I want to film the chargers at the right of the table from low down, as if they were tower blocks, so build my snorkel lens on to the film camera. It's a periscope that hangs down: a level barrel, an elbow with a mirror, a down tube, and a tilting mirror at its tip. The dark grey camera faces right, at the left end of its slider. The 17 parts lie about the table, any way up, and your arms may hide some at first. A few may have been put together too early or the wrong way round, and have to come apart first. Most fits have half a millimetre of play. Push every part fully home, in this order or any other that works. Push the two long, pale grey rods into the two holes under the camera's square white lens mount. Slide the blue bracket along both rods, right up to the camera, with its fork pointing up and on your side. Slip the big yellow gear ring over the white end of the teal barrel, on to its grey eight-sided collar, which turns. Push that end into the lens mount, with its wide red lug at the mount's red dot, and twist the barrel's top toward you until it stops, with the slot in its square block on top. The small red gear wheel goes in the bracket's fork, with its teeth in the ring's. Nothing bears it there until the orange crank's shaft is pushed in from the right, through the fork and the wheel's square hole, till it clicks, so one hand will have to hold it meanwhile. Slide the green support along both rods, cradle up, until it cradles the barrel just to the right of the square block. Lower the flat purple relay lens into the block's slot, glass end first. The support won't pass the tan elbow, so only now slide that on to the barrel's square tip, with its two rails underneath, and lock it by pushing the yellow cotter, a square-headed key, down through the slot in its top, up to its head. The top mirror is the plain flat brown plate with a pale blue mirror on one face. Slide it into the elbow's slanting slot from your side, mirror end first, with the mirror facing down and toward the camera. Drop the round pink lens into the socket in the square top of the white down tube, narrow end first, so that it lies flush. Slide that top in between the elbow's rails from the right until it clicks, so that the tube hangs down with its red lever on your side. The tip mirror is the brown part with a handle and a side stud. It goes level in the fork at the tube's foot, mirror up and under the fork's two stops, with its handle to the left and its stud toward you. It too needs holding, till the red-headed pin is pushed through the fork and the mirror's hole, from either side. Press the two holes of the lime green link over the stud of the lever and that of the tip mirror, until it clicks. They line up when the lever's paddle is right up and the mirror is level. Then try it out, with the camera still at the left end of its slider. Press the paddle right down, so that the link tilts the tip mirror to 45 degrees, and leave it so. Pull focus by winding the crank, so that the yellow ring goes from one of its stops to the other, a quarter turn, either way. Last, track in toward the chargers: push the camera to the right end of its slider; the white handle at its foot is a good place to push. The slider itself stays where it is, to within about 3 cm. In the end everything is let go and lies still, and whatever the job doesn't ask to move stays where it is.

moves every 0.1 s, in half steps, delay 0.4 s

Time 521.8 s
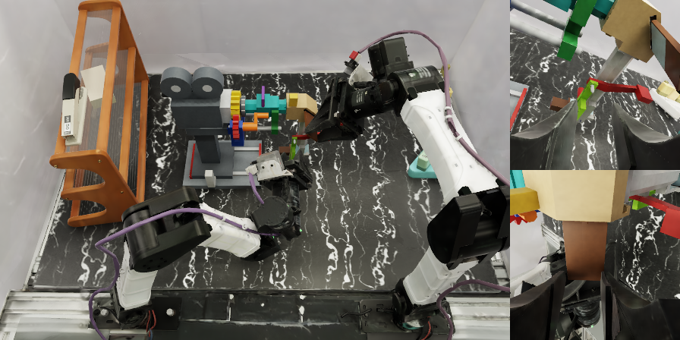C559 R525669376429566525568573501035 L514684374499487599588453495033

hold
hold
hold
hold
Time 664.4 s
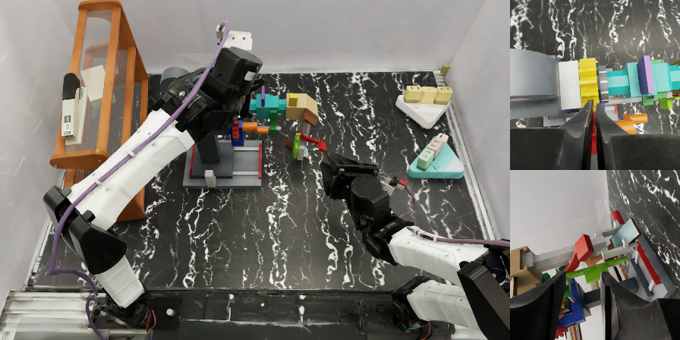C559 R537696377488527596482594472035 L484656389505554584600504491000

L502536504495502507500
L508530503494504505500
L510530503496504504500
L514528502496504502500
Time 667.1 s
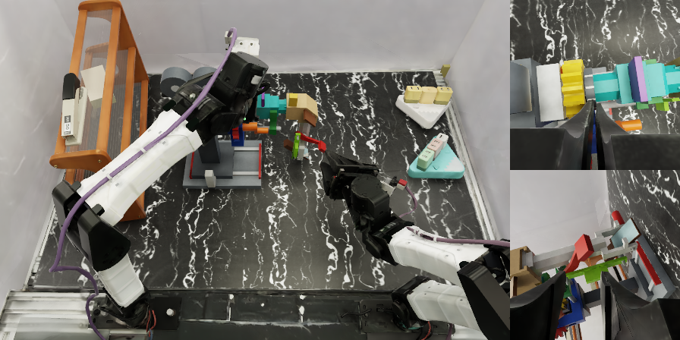C559 R537696377488527596482594472035 L488662390508557582599503488000

L468456506511494495500
L471460507511494495500
L471466509511494495500
L471474511510494497500
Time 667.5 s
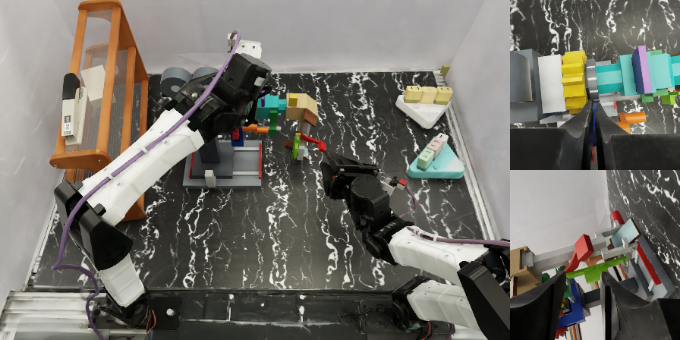C559 R537696377488527596482594472035 L487662389506559581599506489000

L471482513510494499500
L469484514508494501500
L469486512506492503500
L467490510505492506500
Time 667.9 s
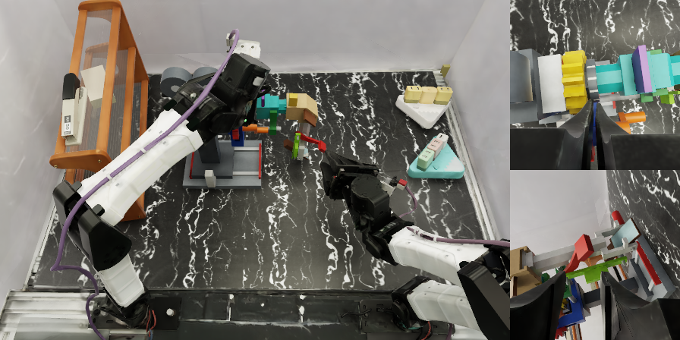C559 R537696377488527596482594472035 L487662389507558581599505488000

L471488507504494504500
L477488507504494504500
L481488506504496502500
L485486506504496502500
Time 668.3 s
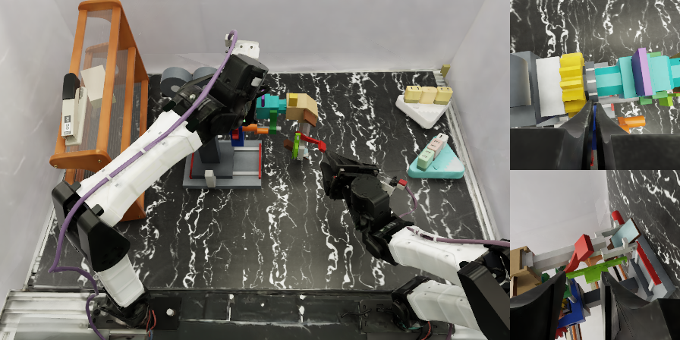C559 R537696377488527596482594472035 L487663389508558581599503488000

L485486506504496502500
L485486506504496502500
L485486506504496502500
L485486506504496502500
L485486506504496502500
L485488506504496502500
L485488506
L487488506
L487488506
L487488506
L487488506
L496476504508496501500
L507466505510494501500
L506454497510494501500
L505444489510494501500
L506456483506496501500
L510468481
L515482486
L517488490501504494500
L516494496503506492500
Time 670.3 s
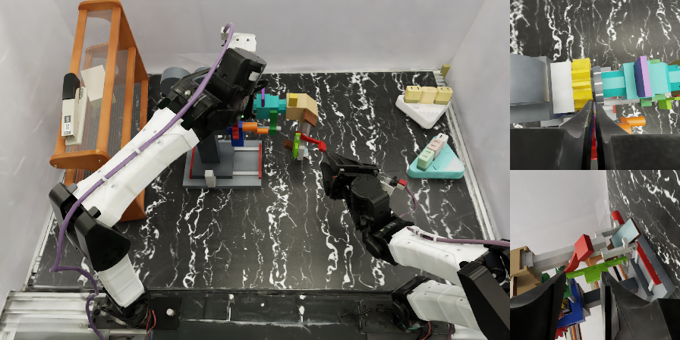C559 R537696377488527596482594472035 L485657389504555583600505492000

L516494498503506492500
L514496498503506492500
L520498502505508489500
L527502503505508487500
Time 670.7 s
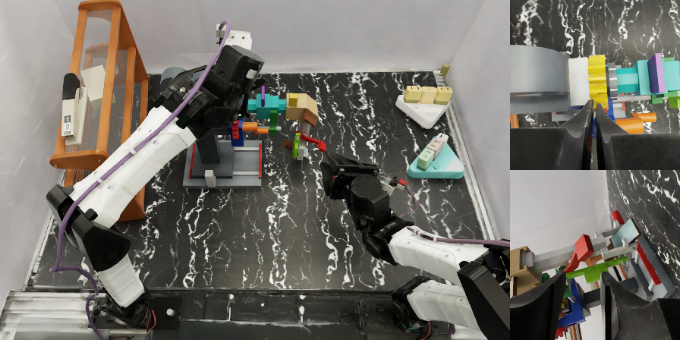C559 R537696377488527596482594472035 L482655388500556583600508494000

L533502504507510487500
L537496506506510485500
L540492501506510485500
L540490501506510485500
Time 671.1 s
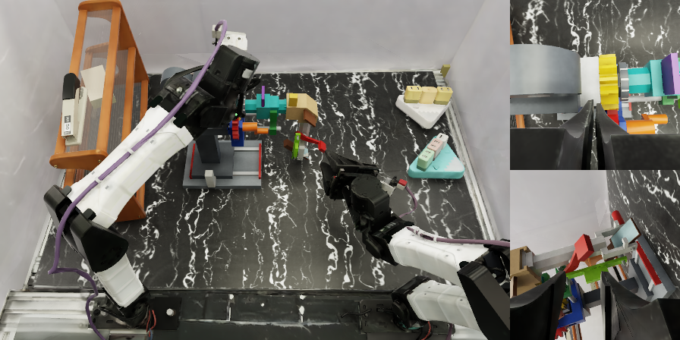C559 R537696377488527596482594472035 L479657389498556582599511496000

L542492499504510485500
L542492499504510485500
L542492499504510485500
L538492500504510485500
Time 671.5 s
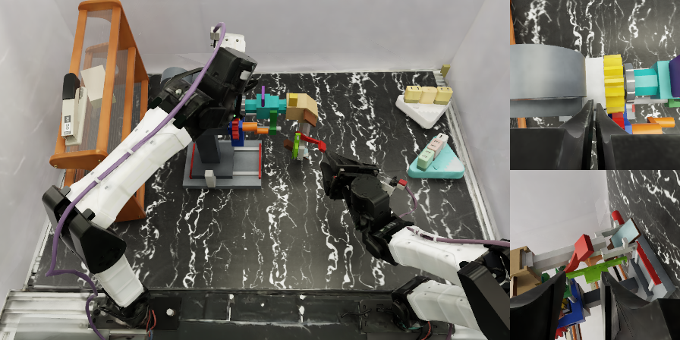C559 R537696377488527596482594472035 L478658389497556583599511496000

L530494499503508490500
L524496495501506492500
L515496494501504494500
L508496495
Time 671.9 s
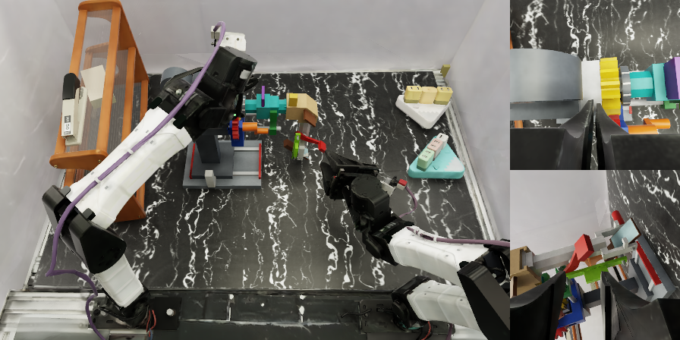C559 R537696377488527596482594472035 L479657390499555583599509495000

hold
L496498498
hold
hold
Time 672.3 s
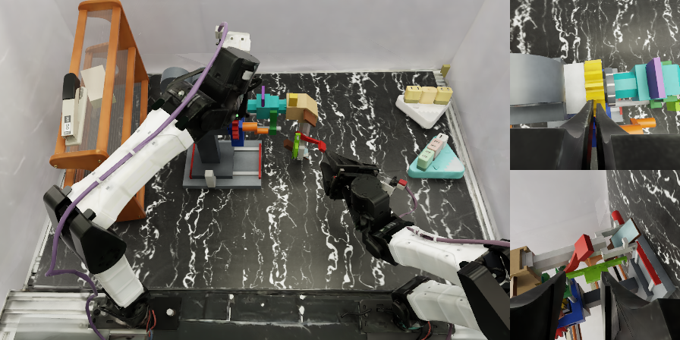C559 R537696377488527596482594472035 L483657390505554584599505491000

hold
hold
L502506502
L506510501
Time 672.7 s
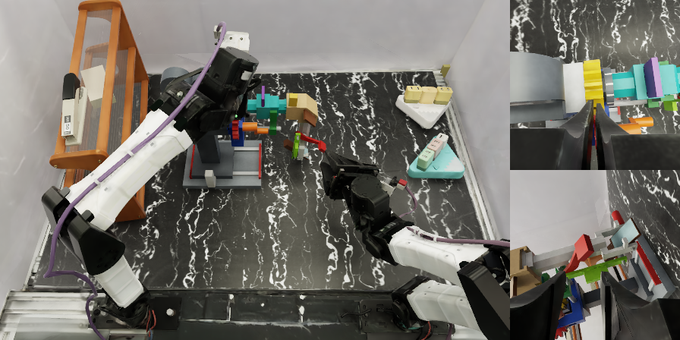C559 R537696377488527596482594472035 L483657390505554584600504491000

L504512504
L505512506
L503510508
L501508508
L501510510
L499512510
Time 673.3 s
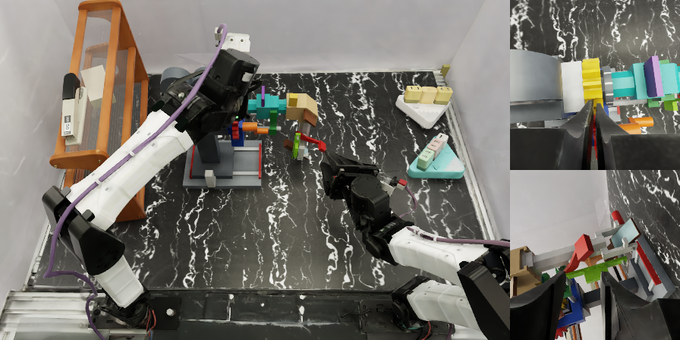C559 R537696377488527596482594472035 L483658390505554584600504491000

L499512508
L497512506
L496510504
L496510504
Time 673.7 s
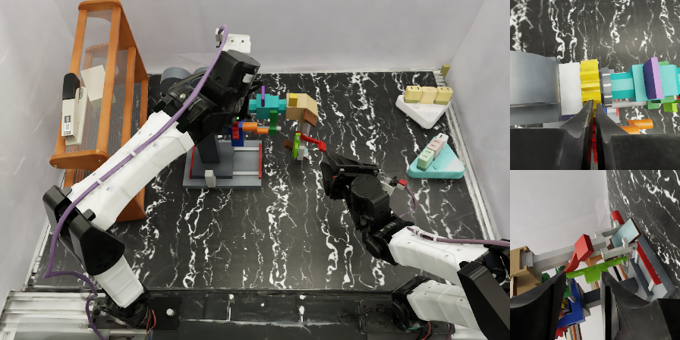C559 R537696377488527596482594472035 L484658390505554584600503491000

L496510504
L498510504
L498510502
L498510502
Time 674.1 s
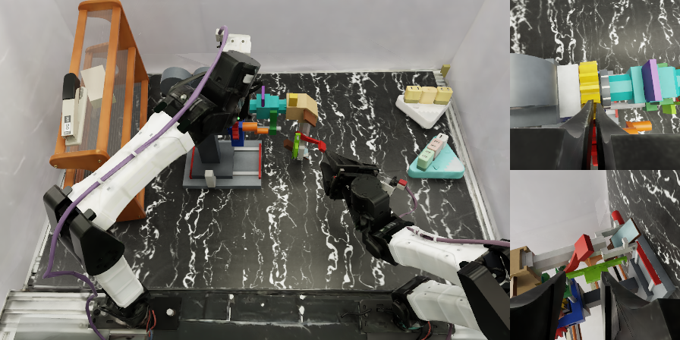C559 R537696377488527596482594472035 L484659391506553585600503491000

L498510502
L500510502
L498510502
L498510502
L498510502
L498510502
L500510502
L500510502
L498508502
L500508502
L500508502
L500508502
L502508502
L504508502
L506508501
L508508501
L510508501
L510508501
L510508501
L510508499
L510510499
L510510497
L510510497
L510510497494502503500
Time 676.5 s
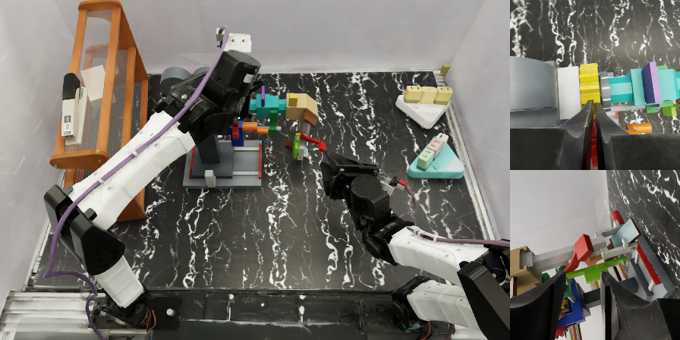C559 R537696377488527596482594472035 L484658391505552585600503492000

L509510495494502503500
L509510495494502503500
L509512493494502503500
L509512493494502503500
L511512491494502503500
L513510490494502503500
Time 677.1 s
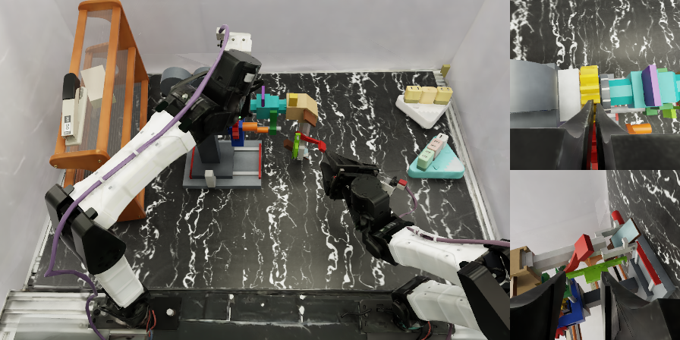C559 R537696377488527596482594472035 L484658392505552585600503492000

L515510488494502503500
L515510488494502503500
L515510486494502503500
L517510486494502503500
L517510486494502503500
L517510486492504501500
L517510486492504501500
L517510486492504501500
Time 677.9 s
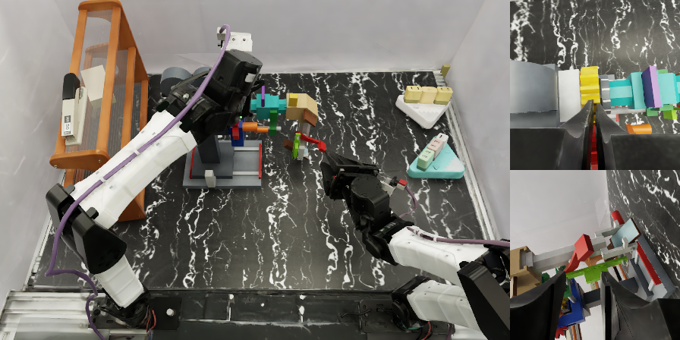C559 R537696377488527596482594472035 L484658392504552586600504493000

L517510486494504501500
L517510486494504499500
L517510486494504499500
L517510486494504499500
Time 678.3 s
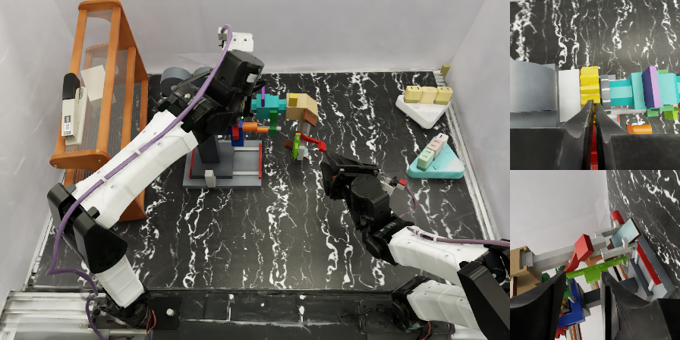C559 R537696377488527596482594472035 L484658392503551586600505494000

L516508484494504499500
L518504484494504499500
L518502482494504499500
L520500482494504499500
L520498482494504499500
L520494480494504499500
L520494480494504499500
L520494480496504496500
L518494482496504496500
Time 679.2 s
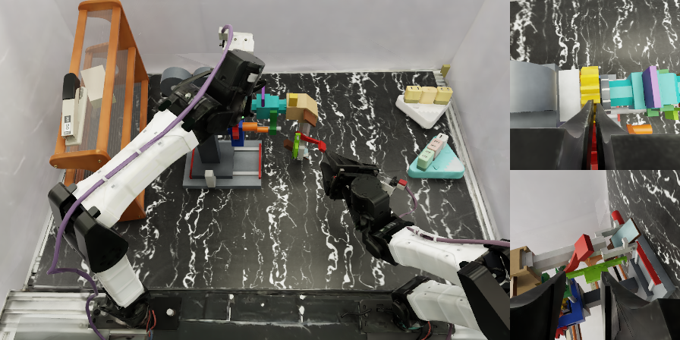C559 R537696377488527596482594472035 L484658392503552586600506494000

L518494484497504494500
L518494484497504494500
L518494484497504494500
L516494484497504494500
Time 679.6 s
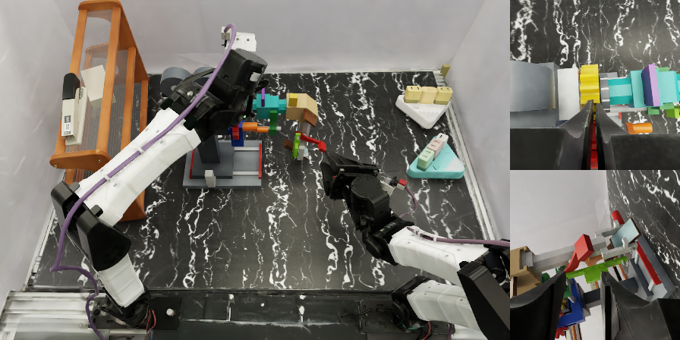C559 R537696377488527596482594472035 L484658391502553585600507493000

L513490490
L505490491
L501490494
L500490496
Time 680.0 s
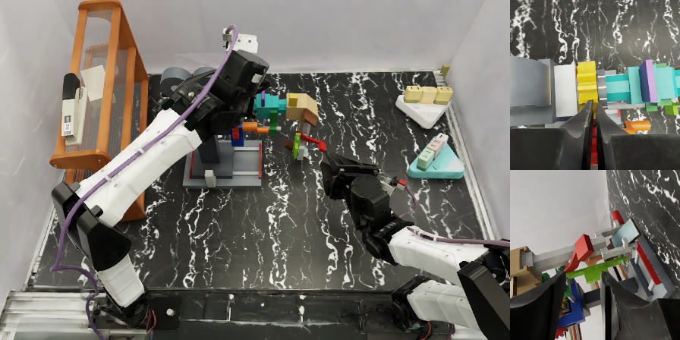C559 R537696377488527596482594472035 L485659391502554584599507493000

L496488500
L495484507506496497500
L495482509508496497500
L495482509508496497500
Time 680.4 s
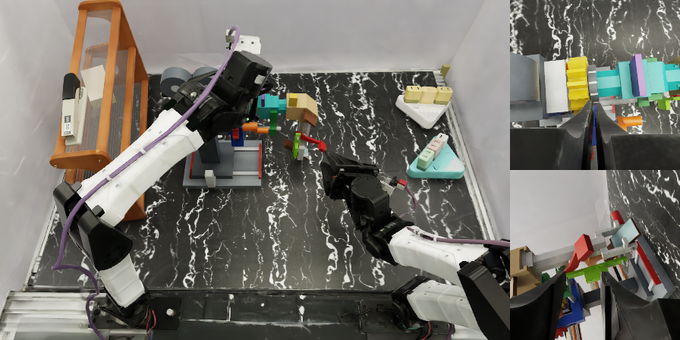C559 R537696377488527596482594472035 L487659389505555583599505491000

L495482509508496497500
L495482509508496497500
L495482509508496497500
L497484506506498497500
L496488504
L498490502
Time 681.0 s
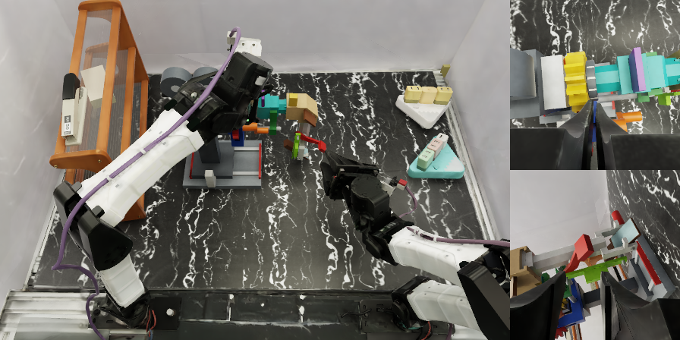C559 R537696377488527596482594472035 L487660388505557582599505490000

L498494498
L498496498
L498496498
L498496498
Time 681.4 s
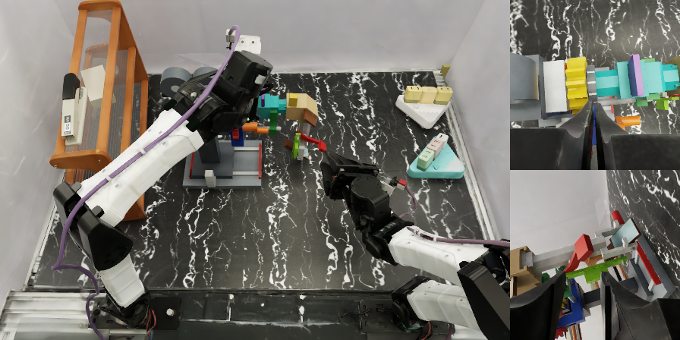C559 R537696377488527596482594472035 L488658389505555584600504491000

R502504518500502500500 L501488492
R504508536 L506480485
R502512552 L504466467
R499502564 L502462449
R494480551510502503500 L489480441503502508500
R492470533513500505500 L473494443510504513500
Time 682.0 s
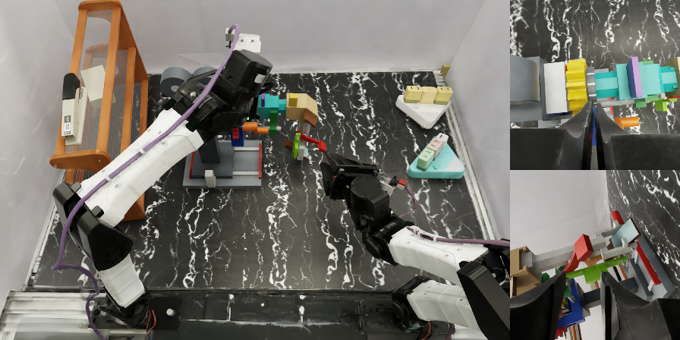C559 R537697377488527595482594471035 L488657389505554584600504491000

R494466519513500505500 L456512447518504518540
R496466519513500505500 L455514455524506519540
R496466519511500505500 L466516464530510519536
R496466519511502505500 L472518469534512518506
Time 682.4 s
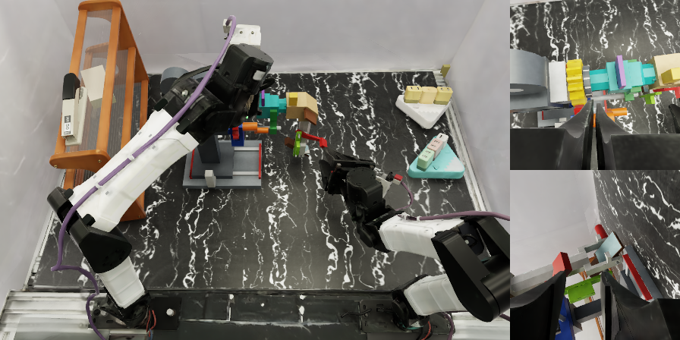C559 R538703383490532594483593467035 L488648384508550586599502490000

R498468518511502505500 L475524471536512518500
R500470516510502503500 L475526471536512518500
R500474514508502503500 L474528469538512518500
R499474512508502503500 L474532467540512520500
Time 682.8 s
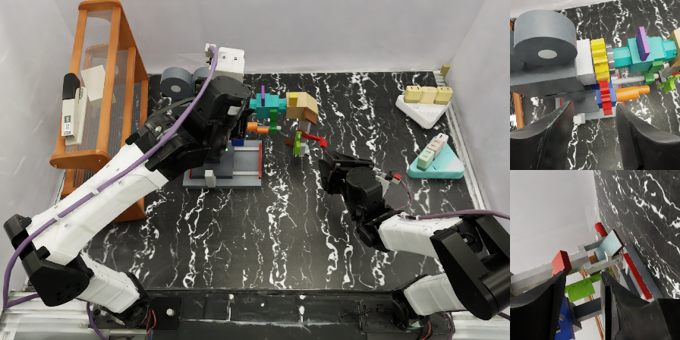C559 R537703383489531594484593467035 L480649375507540592599510488042

R499474512509502505500 L474540467540512520500
R499474512509502505500 L479538470536512518500
R499474512509502505500 L485532477532510517500
R499474512509502505500 L492530483526508513500
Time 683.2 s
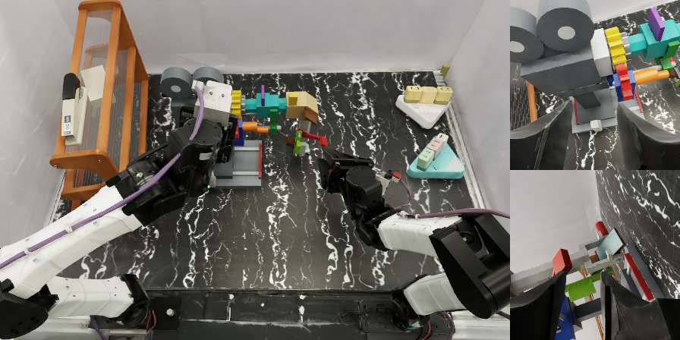C559 R537702384489531595484593468035 L473652368511523597597519485043

R499474512509502505500 L500532486520508514500
R501474512509502505500 L503538490514508515500
R501474512509502505500 L507538491512508515500
R499474512509502505500 L507538491508508513500
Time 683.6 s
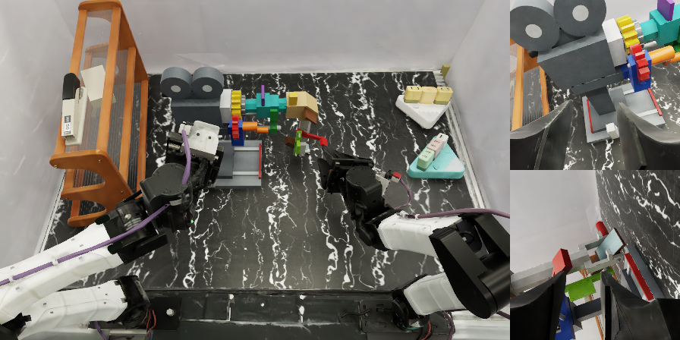C559 R537702384489531595484593468035 L467656362514506599595527485043

R499474512509502505500 L509540491506508513500
R499472512509502505500 L509542491506508513500
R499474512509502505500 L509544491506508515500
R501474512509502505500 L513544494502508516500
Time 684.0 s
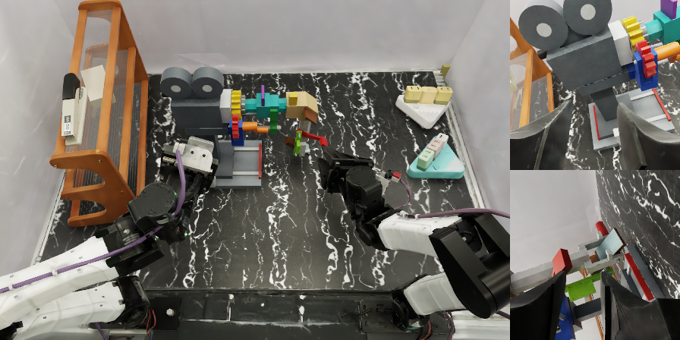C559 R537702384489531595484593468035 L464657360515496599595530487043

R501474512509502505500 L516538498500508514500
R499474512509502505500 L518534500497508512500
R499474512509502505500 L518538500495508513500
R501474512509502505500 L518540500496508515500
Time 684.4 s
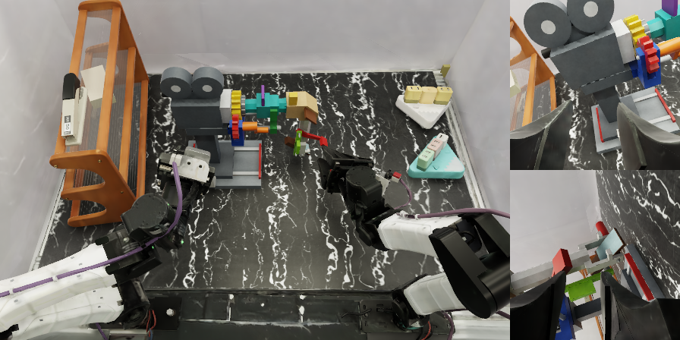C559 R537702384489531595484593468035 L463658359516492598594531487043

R501474512509502505500 L520542500494508515500
R501474512509502505500 L518536500495508513500
R499474512509502505500 L516522500497506508500
R501474512509502505500 L512514501499504506500
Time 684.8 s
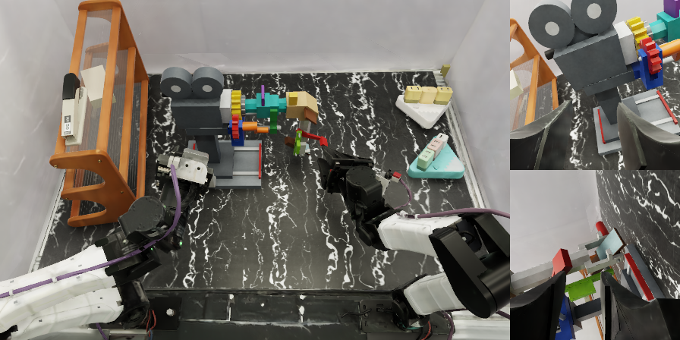C559 R537702384489531595484593468035 L462658358516490598594531488043

R501474512509502505500 L508508501
R499474512509502505500
R501474512509502505500
R501474512509502505500 L498494500
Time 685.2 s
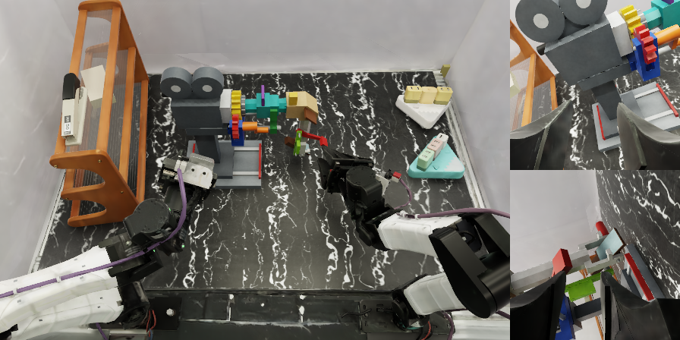C559 R537702384488531595484593468035 L463662358518493598592535486043

R499474512509502505500 L498496500
R499474512509502505500
R501474512509502505500
R501474512509502505500
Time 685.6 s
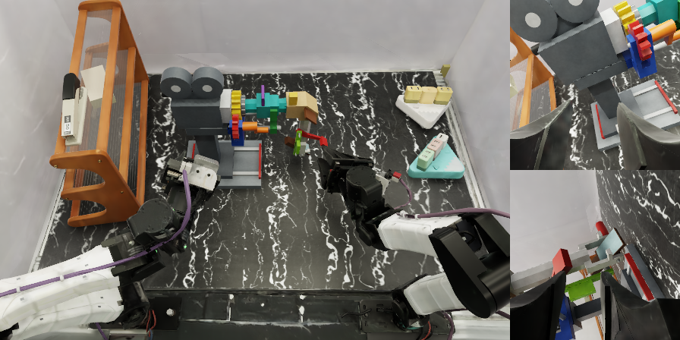C559 R537702384488531595484593468035 L464663359519493598592537484043

R501474512509502505500
R499474512509502505500
R504472504510498503512
R508470499512496503512
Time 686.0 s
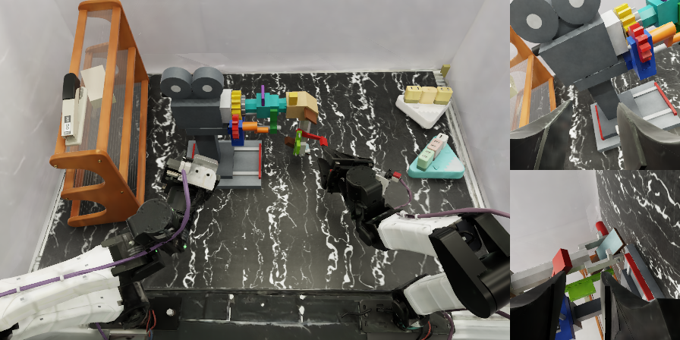C559 R537702384488530595484593468035 L464663359519493598592536485043

R511468495514492502509
R515462492517492504500
R517460490517494504500
R513462494515498504500
R510472499510500503500
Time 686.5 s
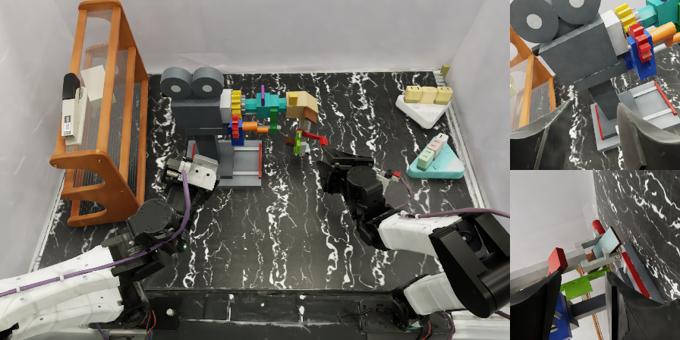C559 R536703383487531594486593467044 L464663359519493598592536485043

R510484499
R510490499
R510490499
R510490499
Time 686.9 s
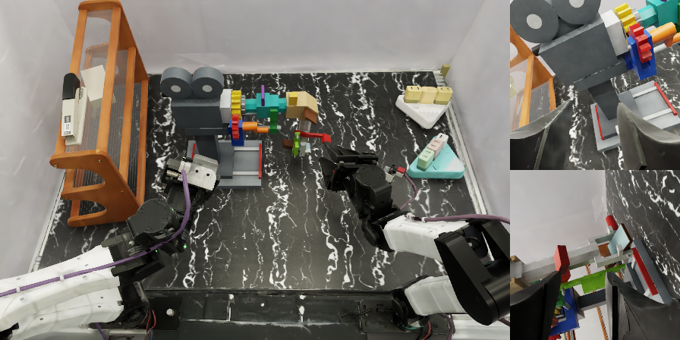C559 R537699383482525595486595472045 L464663359519493598592536485043

R510490499
R510490499
R510490499
R510490499
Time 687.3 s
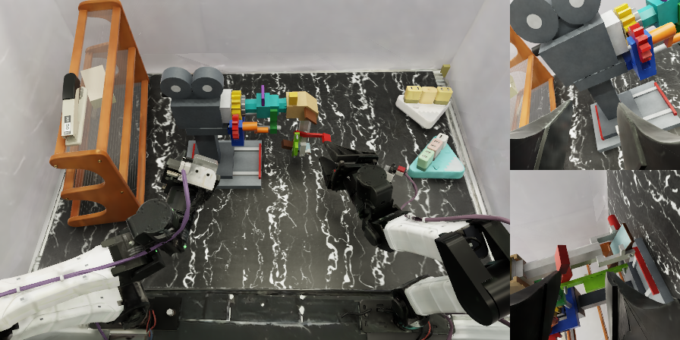C559 R537698383482525595487595472045 L464663359519493598592536485043

R510496499
R506510495
R499524494492500497500
R497528492490498497500
R497526492490498497500
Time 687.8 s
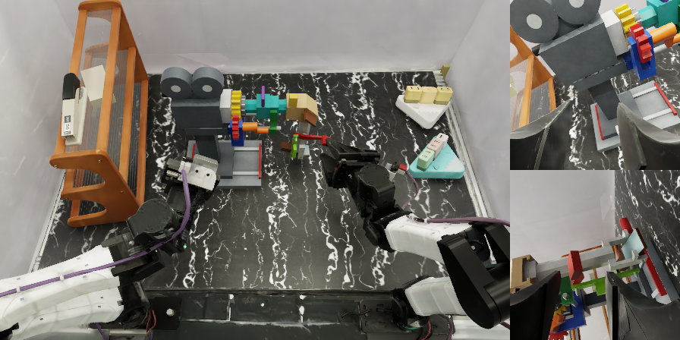C559 R538695384482521596485596477045 L464663359519493598592536485043

R497526492490498497500
R497522494492498497500
R498514496494500499500
R498506498
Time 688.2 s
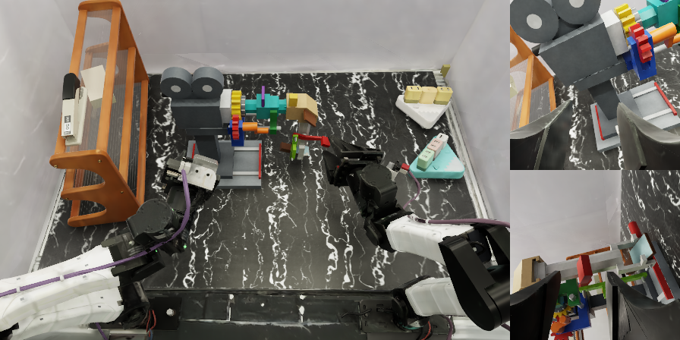C559 R539694384483519597484596478045 L464663359519493598592536485043

hold
hold
R498496500
R498494500
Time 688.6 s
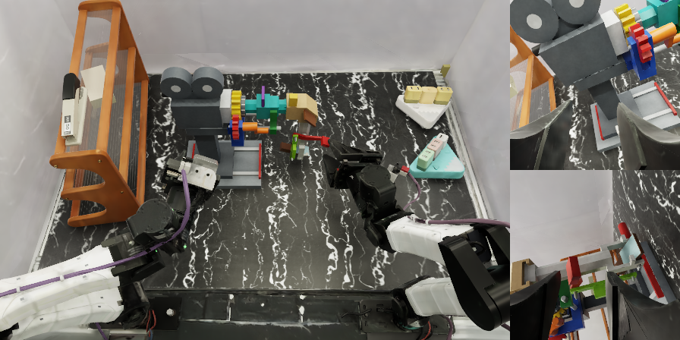C559 R539697384484523596485596474045 L464663359519493598592536485043

R498496500
R498496500
R498494502
R500496502
R496488500501500490500
R492480501500502478500
R493472509500502478500
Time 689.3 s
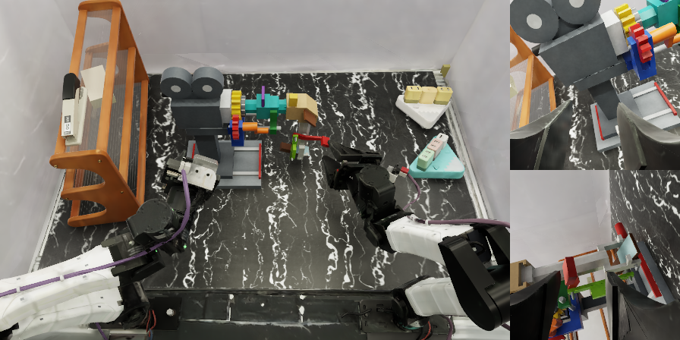C559 R539697383484524596485595473045 L464663359519493598592536485043

R498460520502502482500
R507464527500502486500
R509470525498502486500
R506466519500498482500
R506458515502498480500
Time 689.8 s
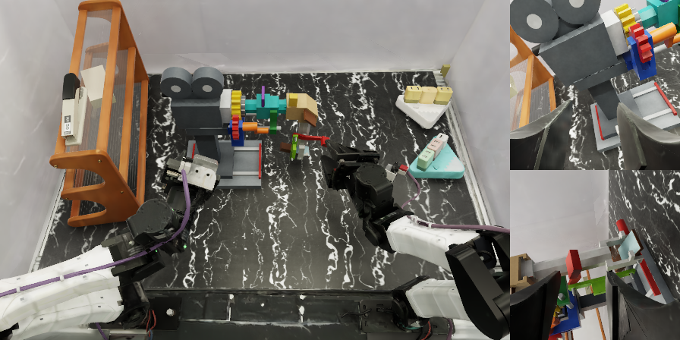C559 R538694383485525596490596474045 L464663359519493598592536485043

R501458510503496475500
R495460507503494475500
R495458507504494479500
R497458508504496483500
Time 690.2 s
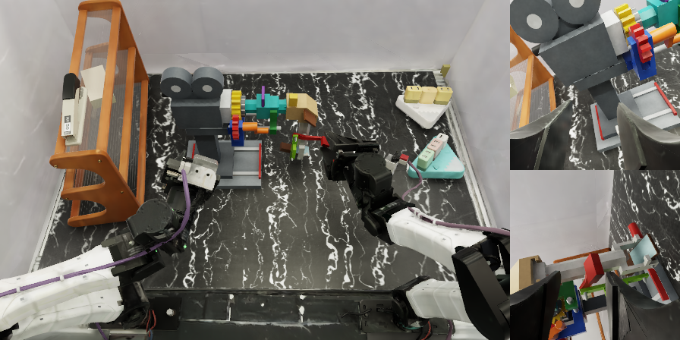C559 R537690386486526596495596473045 L464663359519493598592536485043

R499464508505498487500
R499472508505498491500
R499478506505498493500
R499478506506498495500
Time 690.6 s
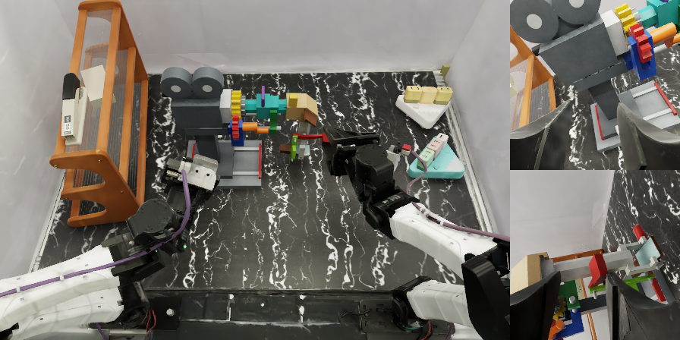C559 R537686386487527595504596473045 L464663359519493598592536485043

R499478506506498497500
R499478506
R499478506
R498480504
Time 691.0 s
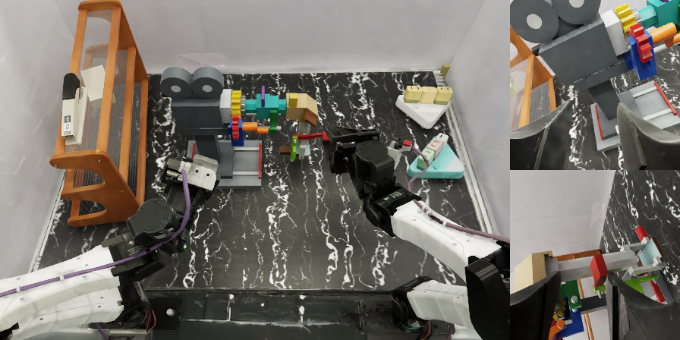C559 R537685387487528595507596473045 L464663359519493598592536485043

R500486502
R500492502
R500492502
R498492500
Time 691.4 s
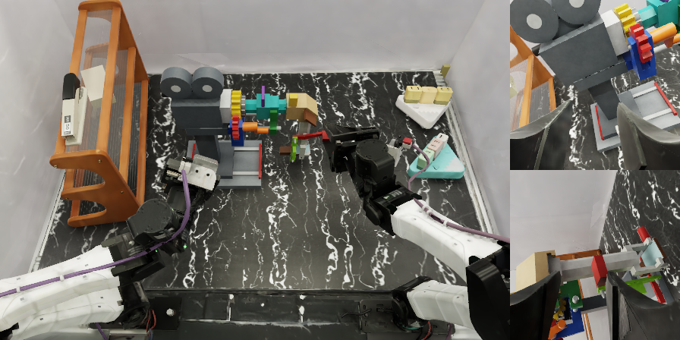C559 R537684387487527595508596474045 L464663359519493598592536485043

R498492500
R498492500
R498492502
R498492500
R498494500
R498494502
R498494502
R498494500
R498494502
R498494502
R498494502
R498494502
R498494500
R510512503500500498500
R523532503499498494500
R524546499499498494500
R519566492497498492500
R515582488494500499500
